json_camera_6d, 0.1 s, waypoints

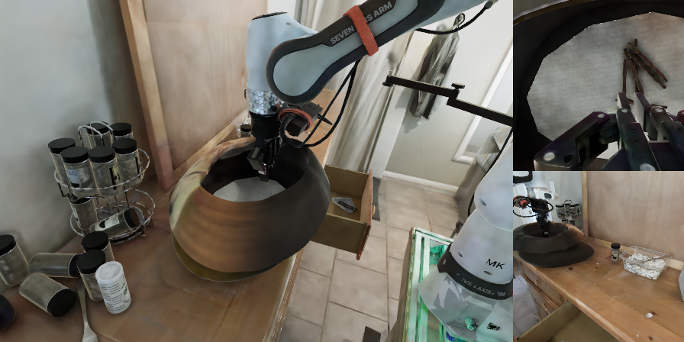R 23 10 707, 1 86 51, -48 45 -75, 12. Camera 789, 6 -85 -53
{"arm": {"position": [0.023, 0.010, 0.707], "rotation": [0.878, 0.238, -0.415, -0.478, 0.454, -0.752], "gripper": 0.012}}

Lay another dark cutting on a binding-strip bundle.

{"arm": {"position": [0.011, 0.018, 0.712], "rotation": [0.879, 0.240, -0.413, -0.477, 0.442, -0.759], "gripper": 0.013}}
